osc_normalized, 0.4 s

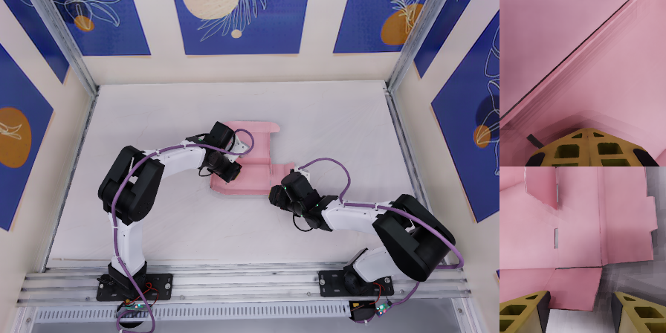R 265 -116 23, 58 30 -75, -7 -91 -42, 45. L 353 36 15, 19 -37 -91, -69 -71 15, 0. Camera -179 -11 955, 51 -1 -86, -2 -100 0

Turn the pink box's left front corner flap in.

[0.024, 0.049, 0.038, -0.146, -0.088, -0.051, 0.15, 0.000, -0.003, 0.000, 0.000, 0.000, 0.000, 1.00]
